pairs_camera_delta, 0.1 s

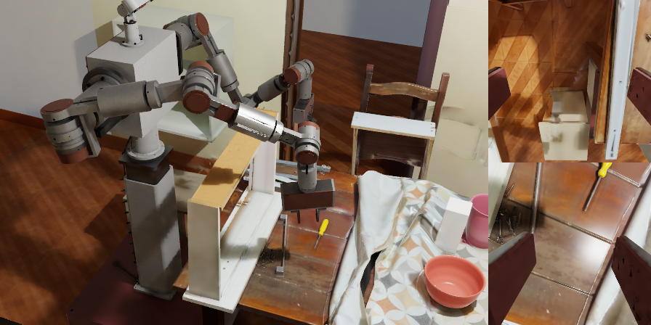R 195 169 1716, 10 63 77, 99 -9 -5, 49. L 233 -111 2275, 1 82 57, -35 53 -77, 84. Camera 1296, 0 -83 -56

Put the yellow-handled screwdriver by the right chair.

R: position x=+6 y=+30 z=+51 rotation rx=+1.4 ry=+6.8 rz=+6.0 grip=-1 | L: position x=+0 y=+0 z=+0 rotation rx=+0.0 ry=-0.1 rz=+0.0
